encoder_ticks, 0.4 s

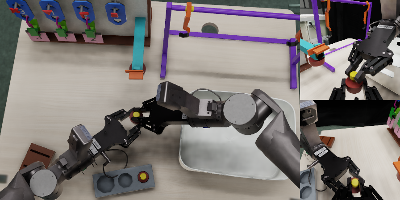R joints 24 34 -59 -86 22 6 40, 339 54 114, 4 88 -48, 99 -8 -6, 15. L joints -3 42 64 -80 -29 -39 0, 337 57 87, 65 -76 -8, -76 -65 5, 33. Camera 124 9 975, 28 2 -96, 7 -100 0
2323,2440,1372,1066,2299,2114,2498,15,2019,2521,2780,1135,1716,1600,2044,33

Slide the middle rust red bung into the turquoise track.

2322,2440,1372,1067,2300,2108,2497,35,2018,2520,2780,1135,1716,1601,2044,21
